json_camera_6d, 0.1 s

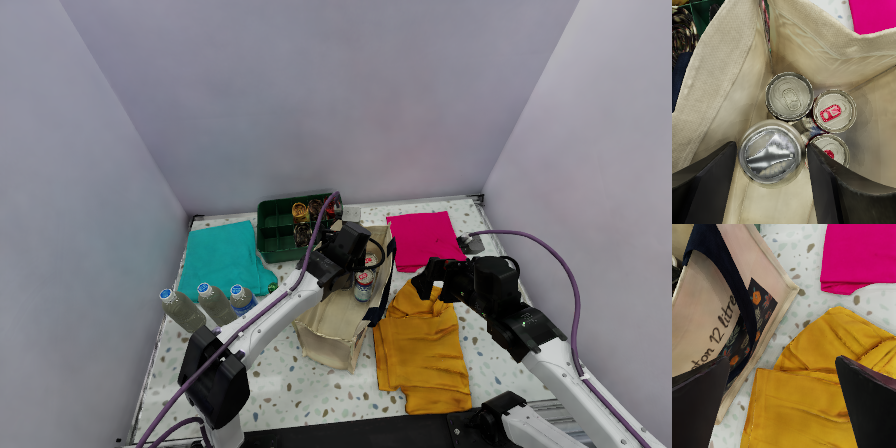R 231 132 745, -35 -33 88, 93 2 37, 85. L 22 84 819, 9 -24 97, 99 7 -7, 57. Camera 901, -2 -62 -78
{"right": {"position": [0.231, 0.132, 0.745], "rotation": [0.139, -0.945, -0.295, 0.928, 0.020, 0.372], "gripper": 0.085}, "left": {"position": [0.022, 0.084, 0.819], "rotation": [0.051, -0.969, -0.241, 0.995, 0.070, -0.072], "gripper": 0.057}}

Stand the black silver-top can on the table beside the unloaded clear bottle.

{"right": {"position": [0.231, 0.132, 0.745], "rotation": [0.138, -0.945, -0.297, 0.928, 0.019, 0.371], "gripper": 0.085}, "left": {"position": [0.021, 0.041, 0.747], "rotation": [0.026, -0.954, -0.300, 0.991, 0.066, -0.121], "gripper": 0.016}}
